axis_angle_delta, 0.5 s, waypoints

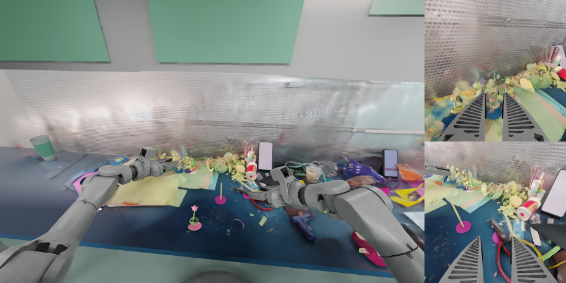R 412 -164 80, 67 38 -64, 50 -87 0, 58. L 610 231 93, 79 -48 -37, -52 -85 0, 36. Base. Camera -117 25 636, 87 0 -50, 0 -100 0

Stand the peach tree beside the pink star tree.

right position: 0.0 0.0 0.0; gripper: 6.0
left position: 2.3 -1.7 -1.4; rotation: -0.04 0.46 -0.89 0.4; gripper: 3.8
base: 0.0 0.0 0.0
